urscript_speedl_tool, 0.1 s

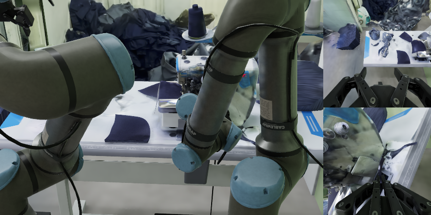R 158 739 1177, 29 65 70, 41 58 -71, 10. L -433 391 1128, 4 88 48, 100 -1 -6, 87. Camera 801, 0 49 87, 100 0 0

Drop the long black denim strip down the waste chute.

speedl(in_tool([-0.084, -0.049, 0.030, 0.37, 0.12, -0.71]), a=5) # right
rq_move(255) # right
speedl(in_tool([0.000, 0.000, 0.000, 0.00, 0.00, 0.00]), a=5) # left
rq_move(1) # left
